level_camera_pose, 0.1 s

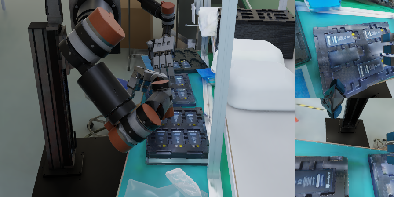R -51 777 1469, -34 92 -21, -45 -36 -82, 138, tips -101 -34 149, -160 -196 130, -132 -216 127, -103 -234 125. L 68 803 1806, 22 97 13, 37 4 -93, 128, tips -104 40 146, -147 190 135, -119 208 134, -86 219 134. Base. Camera 872, 0 47 88, 100 0 0
R487694617466592479455464418138t500500500i500500500m500500500r500500500 L517701702522597513537504407128t500500500i500500500m500500500r500500500 B500500500

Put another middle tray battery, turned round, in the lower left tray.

R487694615466592479455464418139 L517702693520598502519498402118t500502499i504493503m504493503r504492502 B500500499
